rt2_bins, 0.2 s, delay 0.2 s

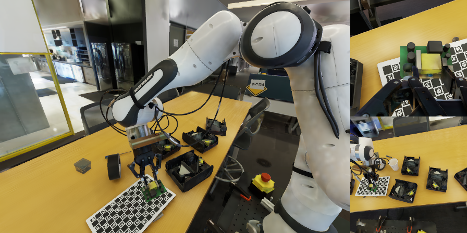R 442 218 133, -53 14 -84, 25 97 1, 35. Camera 117 462 603, 59 -68 -42, -74 -67 4

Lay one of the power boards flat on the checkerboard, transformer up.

0 127 145 124 129 136 138 255
